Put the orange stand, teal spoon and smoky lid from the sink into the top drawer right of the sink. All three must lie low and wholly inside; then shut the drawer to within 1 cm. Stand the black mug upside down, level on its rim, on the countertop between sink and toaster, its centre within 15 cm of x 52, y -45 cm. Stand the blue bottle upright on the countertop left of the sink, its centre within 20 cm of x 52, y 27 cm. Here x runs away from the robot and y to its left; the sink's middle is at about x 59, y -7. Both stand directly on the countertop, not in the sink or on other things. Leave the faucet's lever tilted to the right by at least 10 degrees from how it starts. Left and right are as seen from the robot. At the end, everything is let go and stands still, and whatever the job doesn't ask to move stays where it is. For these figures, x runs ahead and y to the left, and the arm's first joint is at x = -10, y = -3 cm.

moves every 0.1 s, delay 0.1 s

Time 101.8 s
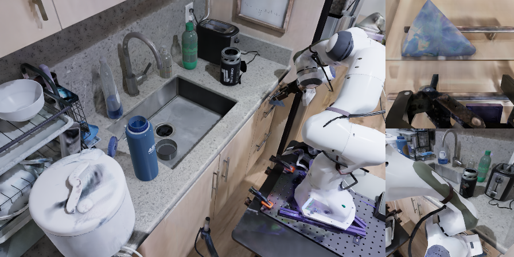C545 R618760576446575539441500419088e643628471

R539465464
R534461461499497500500
R521471464499496500500
R510483469499496500500
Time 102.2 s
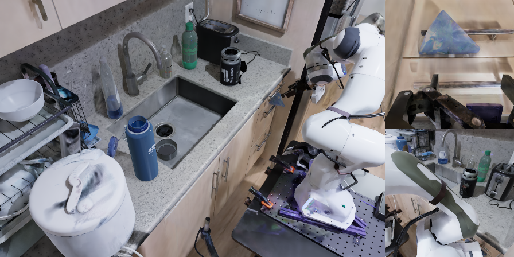C545 R628753574447574541439501421088e646623467

R503494472498496500500
R501500475498497500500
R502502477498497500500
R503501479499497500500
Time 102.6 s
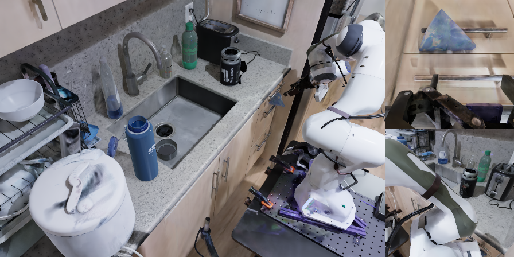C545 R630748571446574541440501420088e646619464

R504499482
R504497488
R503497493
R501498498
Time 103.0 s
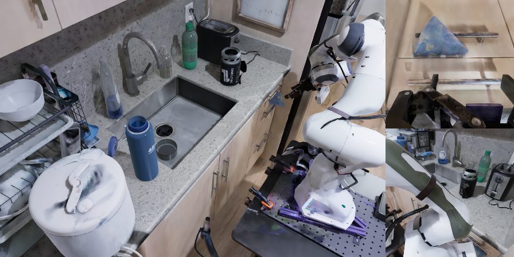C545 R631749566446574539441499419088e647617463

hold
R498501502
R498502502
R499502503
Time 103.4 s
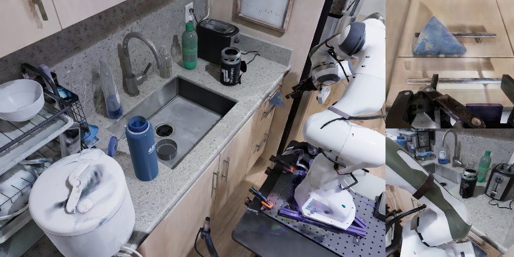C545 R631748565445574539442500418088e647616462

R499501503
R499501503
R499501503
R499501503
R499501503
R500501503
R501501503
R501501503
R501501503
R501501502
R501502502
R501502502
R501502502
R501502501
R501502501
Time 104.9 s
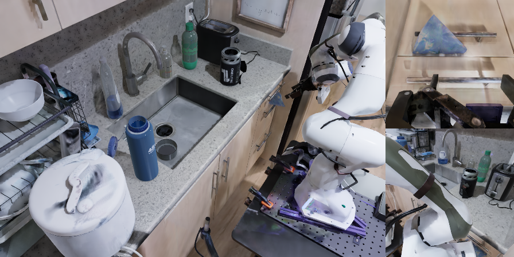C545 R630748566445574539442500418088e647616462

hold
hold
hold
hold
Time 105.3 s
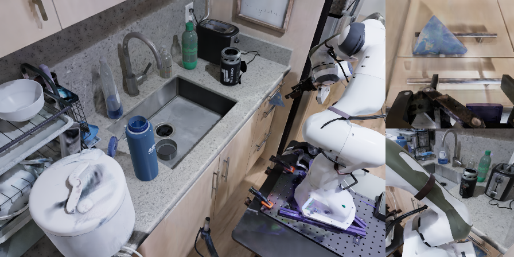C545 R631748566445574539442500418088e647617463

done
